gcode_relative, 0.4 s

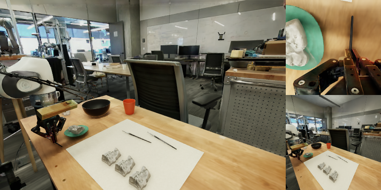R 365 179 20, -1 0 -100, -98 -17 1, 4. Camera 240 -468 387, 70 64 -31, 67 -74 -2

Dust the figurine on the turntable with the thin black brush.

G91 G1 X0.2 Y0.1 Z-0.4 A-0.1 B0.1 C0.0 S21.9
